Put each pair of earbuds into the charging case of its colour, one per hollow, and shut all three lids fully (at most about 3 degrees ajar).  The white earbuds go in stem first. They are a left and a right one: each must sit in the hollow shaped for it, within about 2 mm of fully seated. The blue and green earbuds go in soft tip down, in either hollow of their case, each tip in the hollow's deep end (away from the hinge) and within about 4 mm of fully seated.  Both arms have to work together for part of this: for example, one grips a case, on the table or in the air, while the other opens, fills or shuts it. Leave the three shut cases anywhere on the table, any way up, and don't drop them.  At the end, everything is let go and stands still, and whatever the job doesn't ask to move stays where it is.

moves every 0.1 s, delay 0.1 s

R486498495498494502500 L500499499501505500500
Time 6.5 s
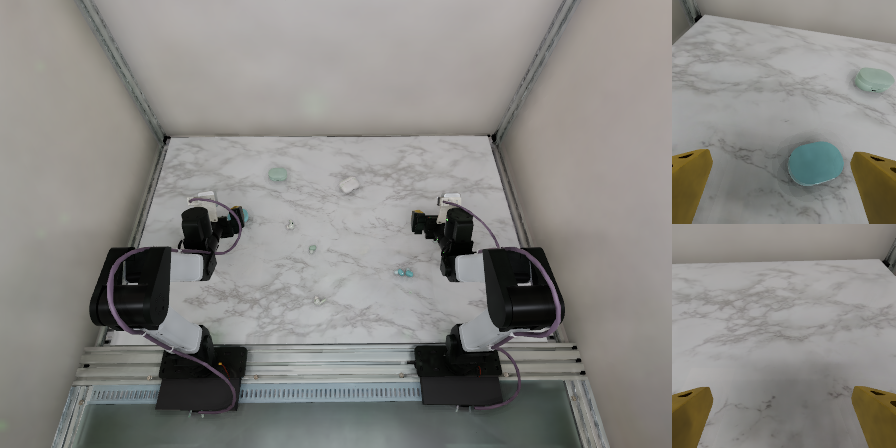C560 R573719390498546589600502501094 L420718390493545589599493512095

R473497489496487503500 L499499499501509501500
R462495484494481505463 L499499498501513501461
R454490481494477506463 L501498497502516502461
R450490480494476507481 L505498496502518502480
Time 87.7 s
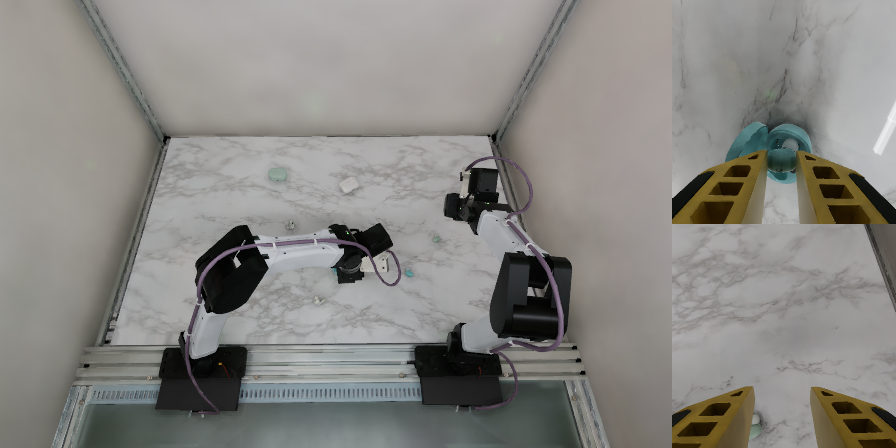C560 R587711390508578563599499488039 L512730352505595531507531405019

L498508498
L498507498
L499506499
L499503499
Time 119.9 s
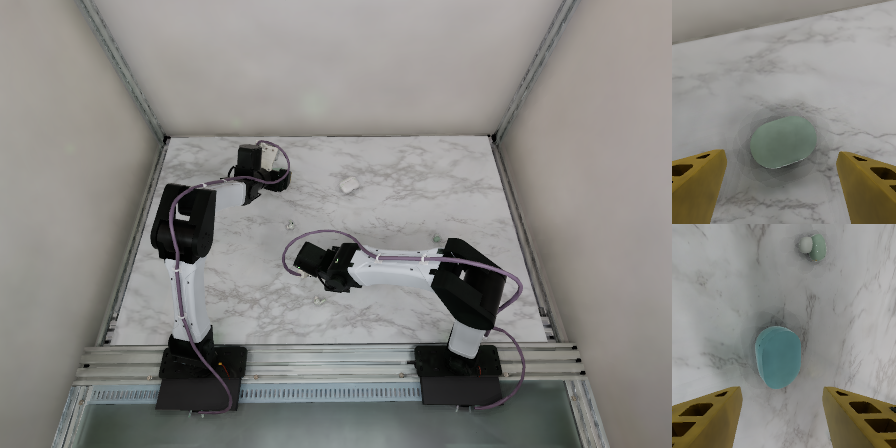C560 R507723349505586550515450585055 L455726431522564574596501471075

L501504501
L501507502
L502513506
L503514509500501500500
L503510510
L504502513503502500500
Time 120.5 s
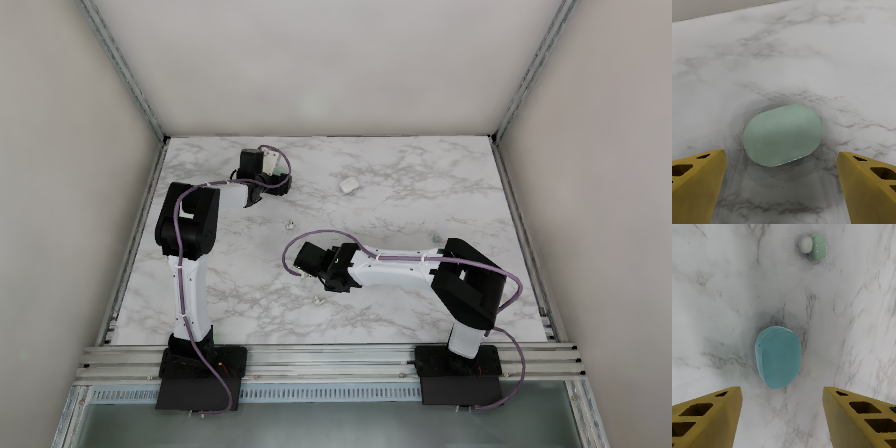C560 R507723349505586550515450585055 L455733430521566572596501471075

L504495515504502499500
L504492516505502499500
L504494514504501500500
L503496513504501500500
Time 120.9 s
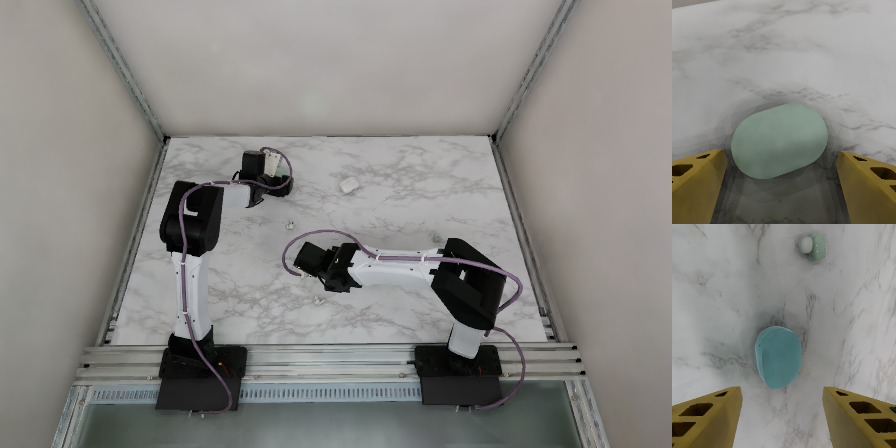C560 R507723349505586550515450585055 L456735432523566571595500470075

L503495511503501501500
L503494511503501501500
L503495510
L503495509
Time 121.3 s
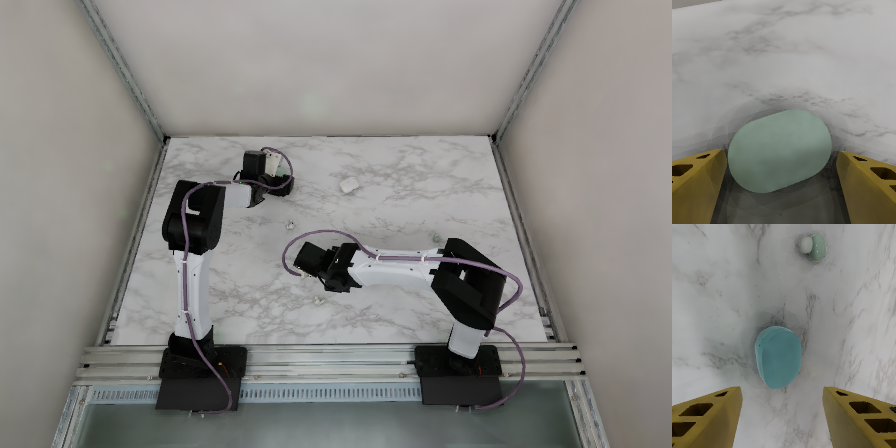C560 R507723349505586550515450585055 L456736433523566572595500470075

L503496507
L503496506502501501495
L503496506502501501495
L503496506502501501494
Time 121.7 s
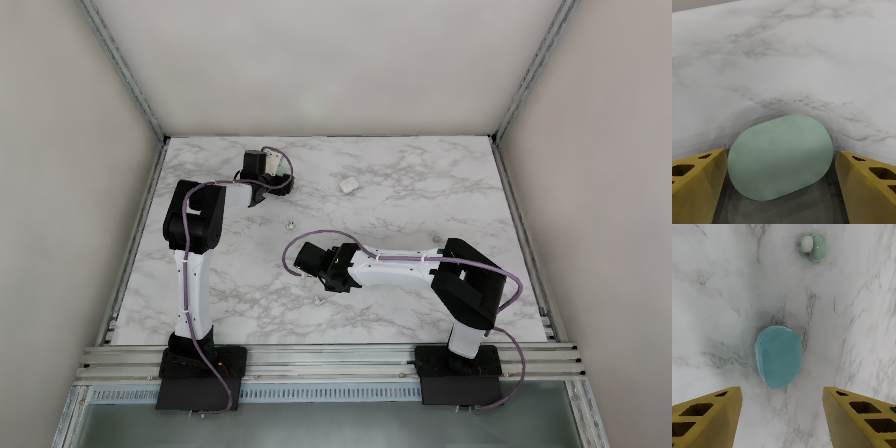C560 R507724349505586550514450585055 L456736434523565572595500470072

L503496505
L503496504
L502496503
L501497502
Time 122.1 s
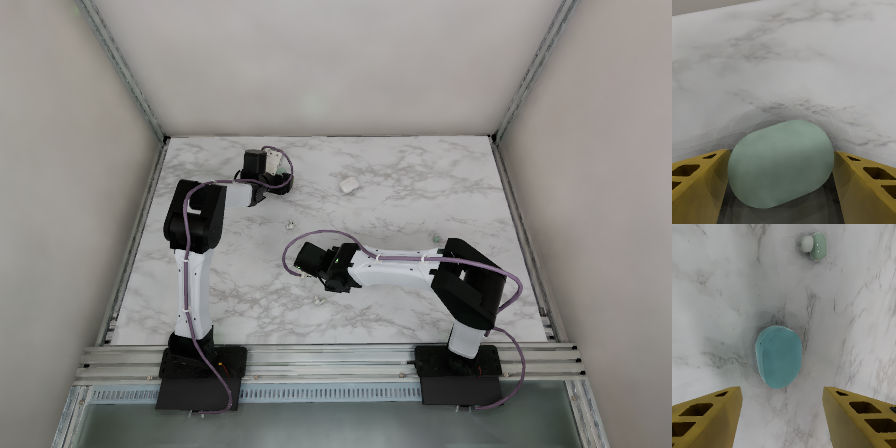C560 R507724349505586550514450585055 L457736435523564573595500470068

L500498501
L500500500500500501495
L500500500500500500495
L499500500500500500492
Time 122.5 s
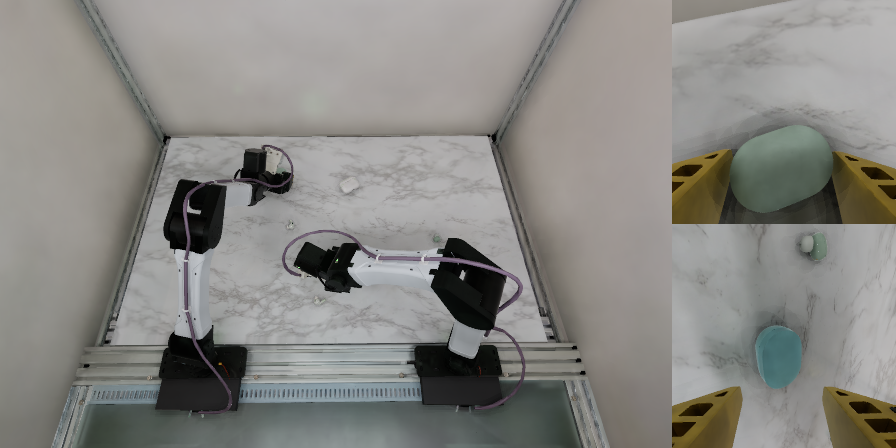C560 R507724349505586550514450585055 L457735435523564573595501469065

L499500500500499500494
hold
hold
hold
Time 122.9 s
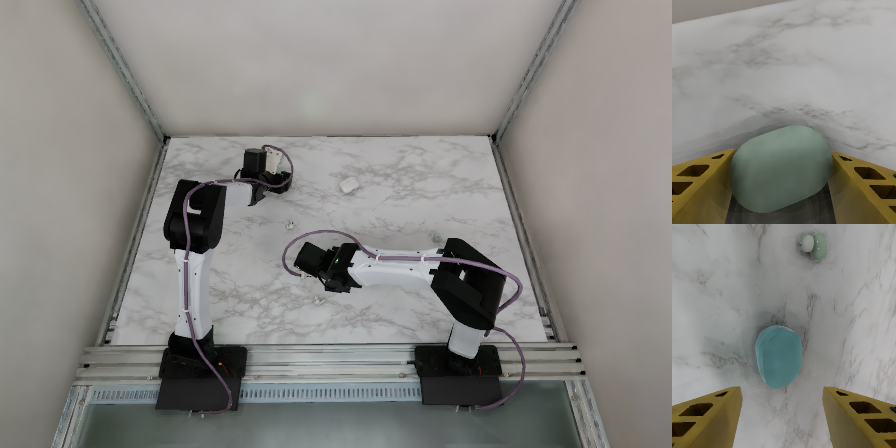C560 R507724349505586550514450585055 L457735435523564573595501469059

hold
L499500500500499500495
L500500500500500500495
L499500500500500500495
L500500500500500500506
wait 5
L500494500
L499488500
L491483489500496500500
L482478478500493500500
L476475470500492500500
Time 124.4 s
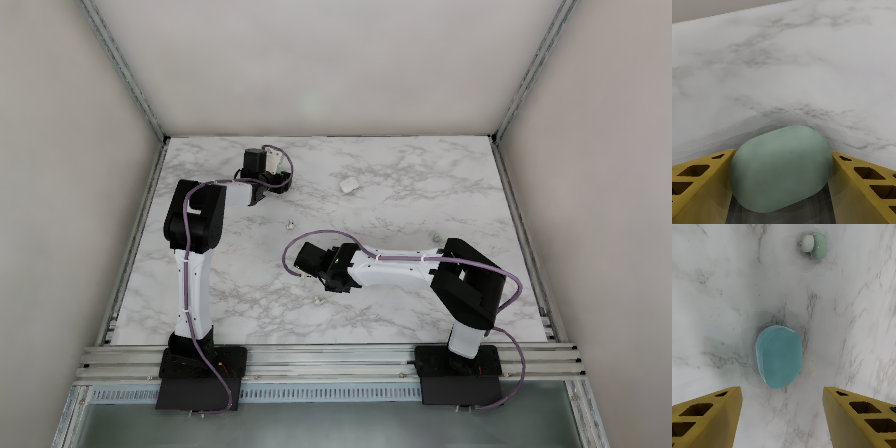C560 R507724349505586550514450585055 L457735435523564573595501469059

L472475465501491500500
L468476467503490499500
L470477475504491499500
L472479478505492499500
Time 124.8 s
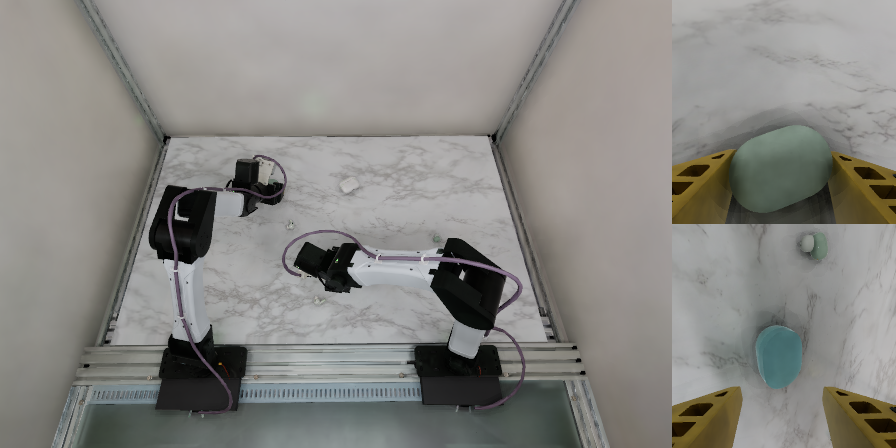C560 R507724349505586550514450585055 L450735422518568571597501475059

L476480482507493499500
L480482484506494499500
L482482487506494498500
L483484489506495498500
